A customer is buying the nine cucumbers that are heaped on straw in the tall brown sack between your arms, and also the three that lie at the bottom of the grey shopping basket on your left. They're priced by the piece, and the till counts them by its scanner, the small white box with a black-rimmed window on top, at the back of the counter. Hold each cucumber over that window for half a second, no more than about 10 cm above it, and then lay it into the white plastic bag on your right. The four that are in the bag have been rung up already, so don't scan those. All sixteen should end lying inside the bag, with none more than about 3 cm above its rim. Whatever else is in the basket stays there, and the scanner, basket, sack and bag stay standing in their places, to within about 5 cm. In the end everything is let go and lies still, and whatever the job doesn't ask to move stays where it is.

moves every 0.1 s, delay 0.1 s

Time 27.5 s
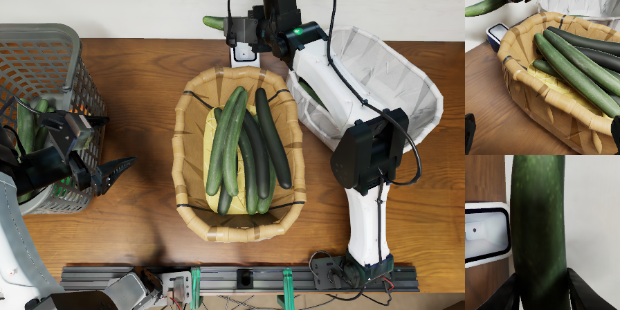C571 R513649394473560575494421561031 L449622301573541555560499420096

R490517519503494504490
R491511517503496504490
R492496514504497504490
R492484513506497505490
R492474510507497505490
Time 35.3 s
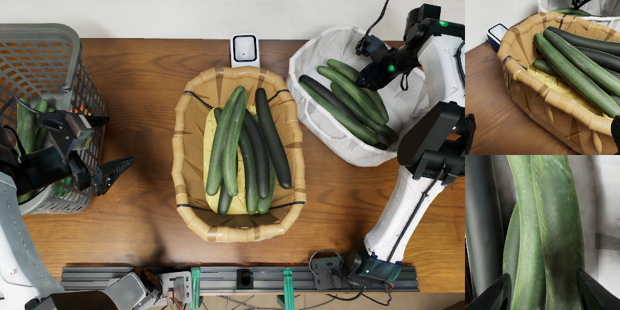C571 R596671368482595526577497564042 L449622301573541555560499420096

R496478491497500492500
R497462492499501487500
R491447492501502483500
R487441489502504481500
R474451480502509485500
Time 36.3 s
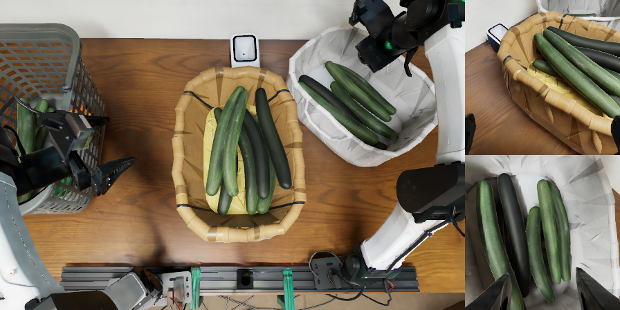C571 R573629353506589545582470548045 L449622301573541555560499420096

R438528456495524514505
R438527456496525514500
R439526455496525514500
R440526455495526513500
R441526456495526513500
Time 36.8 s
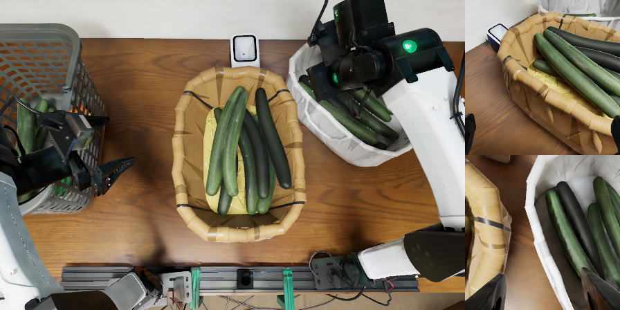C571 R547629337498588548594485531050 L449622301573541555560499420096

R441527458496527512500
R442527458497527511506
R444528459497528510506
R448530461498528509505
R450532464498527508500
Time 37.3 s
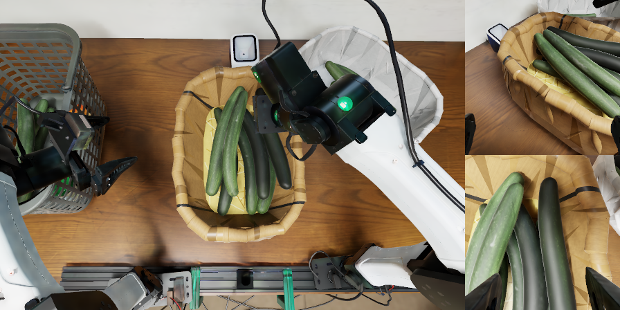C571 R519629319490585551599506509056 L449622301573541555560499420096

R459536471498525505500
R466540478498522502500
R477539488498518499500
R486535493498514497500
R495532498498510494500
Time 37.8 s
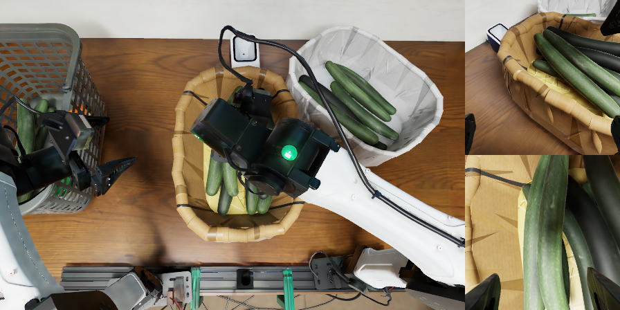C571 R502631306488583555597523487057 L449622301573541555560499420096

R498531500497507492500
R499531501497504491500
R499531501497503490500
R499530501497502490500
R499530501497501490500
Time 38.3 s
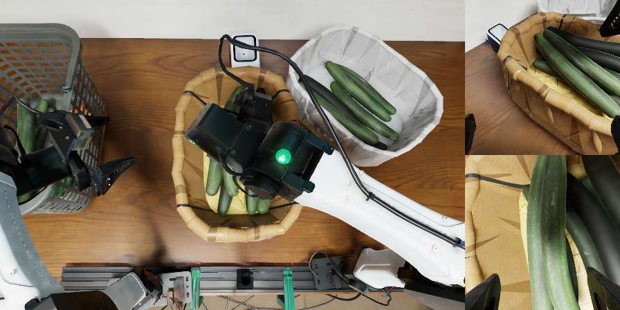C571 R502632306489583555596524483057 L449622301573541555560499420096

R500527500497501491500
R502519499498500493500
R503513498498500495500
R503508498499500497500
R502505499
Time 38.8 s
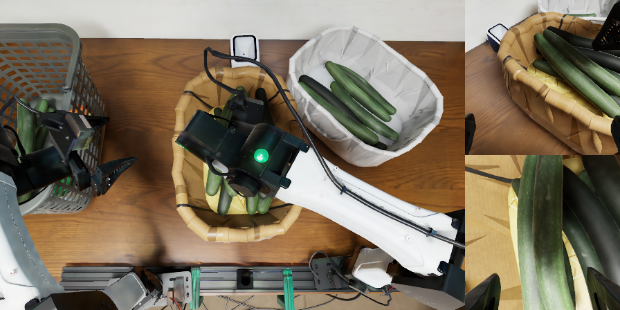C571 R501638307495584554597517482057 L449622301573541555560499420096

R501503499
hold
hold
R500507503
R499513507499501499500
R498522514
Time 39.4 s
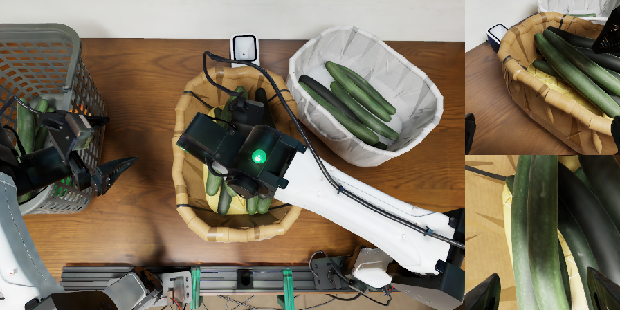C571 R502640306497585553597515481057 L449622301573541555560499420096

R497525518
R500520515
R501516514
R500513513
R500510511
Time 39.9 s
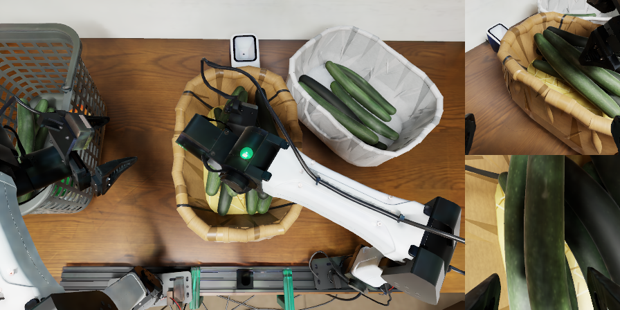C571 R500648310498584554597515480057 L449622301573541555560499420096

R501510510
R499509510
R500507509
R500507507
R499507508
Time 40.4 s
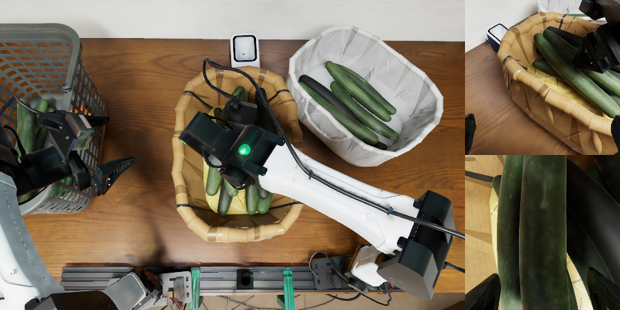C571 R501652313499584554597514480057 L449622301573541555560499420096

R498507508
R499508508
R499508508
R499506507
R499504505
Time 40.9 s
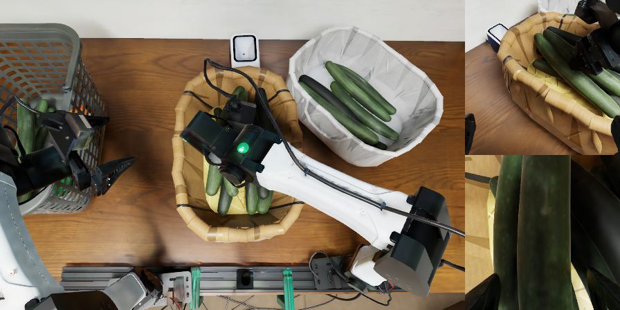C571 R501655315499584554597514480057 L449622301573541555560499420096

R499502504
R499501504
R499501504
R499500504
R499500503
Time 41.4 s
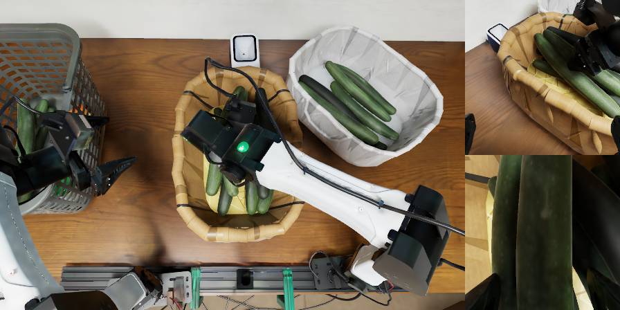C571 R501655315498584554597514480057 L449622301573541555560499420096

R499500502500500502478
R499500501500500501478
R503500500500501499489
R504502500499501499494
R504502500500501499495
